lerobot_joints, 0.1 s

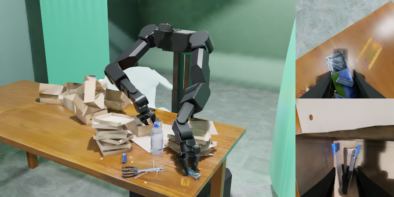R joints -56 8 94 -76 -78 2 62, 337 104 31, -24 32 -92, 88 -31 -34, 35. L joints 51 -25 -23 22 57 45 -29, 564 543 19, 27 48 -83, 90 -43 5, 37. Camera 1661 1268 843, -70 -63 -34, -67 74 0
{"right_j1.pos": -55.6, "right_j2.pos": 7.5, "right_j3.pos": 93.8, "right_j4.pos": -76.3, "right_j5.pos": -78.2, "right_j6.pos": 1.6, "right_j7.pos": 62.2, "right_grip.pos": 35, "left_j1.pos": 50.9, "left_j2.pos": -24.6, "left_j3.pos": -22.7, "left_j4.pos": 22.2, "left_j5.pos": 56.8, "left_j6.pos": 45.1, "left_j7.pos": -28.7, "left_grip.pos": 37}

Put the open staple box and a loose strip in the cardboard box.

{"right_j1.pos": -58.0, "right_j2.pos": 8.7, "right_j3.pos": 92.2, "right_j4.pos": -80.8, "right_j5.pos": -80.0, "right_j6.pos": -0.6, "right_j7.pos": 65.1, "right_grip.pos": 36, "left_j1.pos": 48.0, "left_j2.pos": -27.4, "left_j3.pos": -25.3, "left_j4.pos": 26.3, "left_j5.pos": 55.7, "left_j6.pos": 40.3, "left_j7.pos": -32.7, "left_grip.pos": 40}
